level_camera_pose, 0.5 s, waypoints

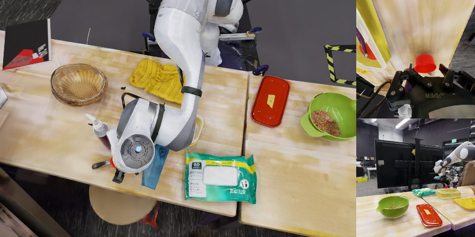R -184 785 243, -28 93 23, -33 14 -94, 88. Camera 821, 0 89 46, 100 0 0
R454696311472593523467514406088

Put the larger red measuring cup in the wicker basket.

R452702312472594521467511406088
